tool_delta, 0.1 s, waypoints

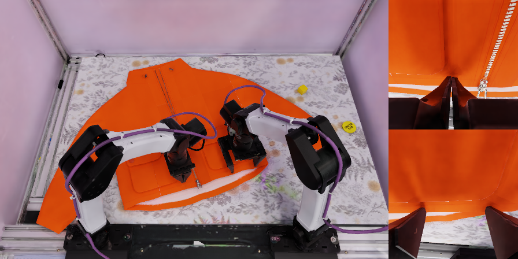R 147 943 408, 1 100 0, 96 -1 28, 79. L -56 935 361, -2 100 4, 94 1 34, 0. Camera 971, -1 86 50, 100 2 0

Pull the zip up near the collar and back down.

R498500518501497496501 L489497518500494503500
